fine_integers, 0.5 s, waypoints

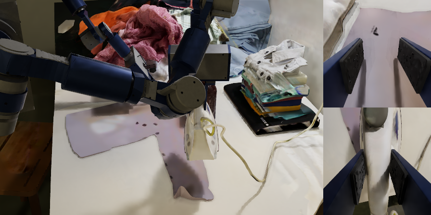R 504 -205 224, 9 9 -99, 86 -51 3, 26. L 583 209 43, 54 -19 -82, -34 -94 0, 40. Camera -62 -1105 842, 39 77 -51, 89 -45 0
50372,-20477,22408,-26894,-15425,-1917,2586,58333,20939,4307,28588,-5056,8998,4029

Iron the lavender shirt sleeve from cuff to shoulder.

48955,-22280,20122,-26693,-15809,-1016,0,58335,21039,3794,28595,-5062,9007,3847
